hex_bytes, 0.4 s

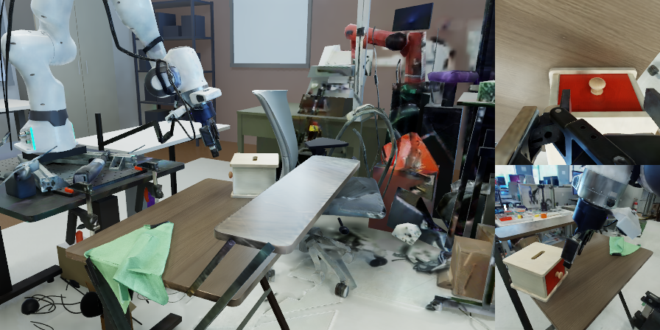R -99 289 1228, 30 95 -2, 6 0 100, 73. Camera 418, 0 26 97, 100 0 0

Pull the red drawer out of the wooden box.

7DC8089B08087B08136CD
